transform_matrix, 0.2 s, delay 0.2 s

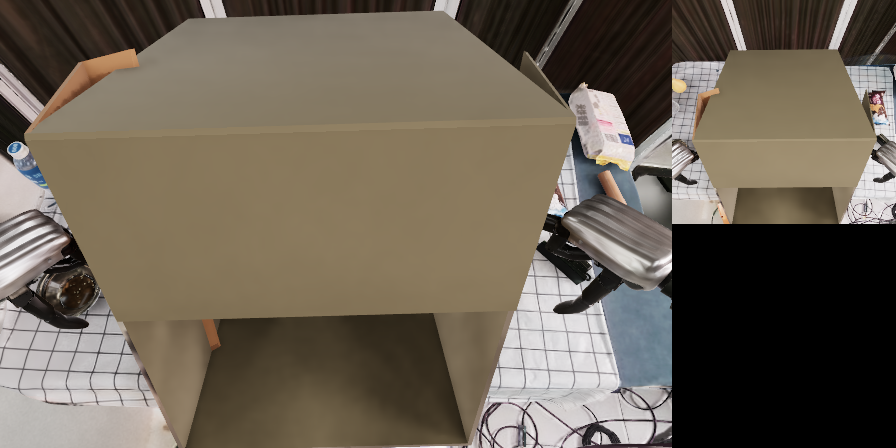R 358 -268 387, -14 62 -78, 81 52 26, 105, tips -18 63 141, -24 158 141, -27 81 82, -41 81 70, -57 80 61. L 355 257 385, -4 -51 -86, 83 -49 25, 102, tips -17 61 142, -10 153 146, 9 80 89, 27 80 84, 43 78 76. Camera 207 -32 882, 40 1 -92, -2 -100 -2
right matrix: -0.561 0.815 -0.145 0.358 0.594 0.519 0.615 -0.268 0.576 0.259 -0.775 0.387; gripper: 0.105; thumb: -0.018 0.063 0.141; index: -0.024 0.158 0.141; middle: -0.027 0.081 0.082; ring: -0.041 0.081 0.070; little: -0.057 0.080 0.061
left matrix: 0.551 0.833 -0.043 0.355 0.707 -0.494 -0.506 0.257 -0.443 0.249 -0.861 0.385; gripper: 0.102; thumb: -0.017 0.061 0.142; index: -0.010 0.153 0.146; middle: 0.009 0.080 0.089; ring: 0.027 0.080 0.084; little: 0.043 0.078 0.076

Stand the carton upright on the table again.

right matrix: -0.583 0.796 -0.160 0.344 0.560 0.537 0.631 -0.257 0.589 0.279 -0.759 0.398; gripper: 0.106
left matrix: 0.567 0.822 -0.054 0.341 0.687 -0.508 -0.519 0.251 -0.454 0.257 -0.853 0.391; gripper: 0.103
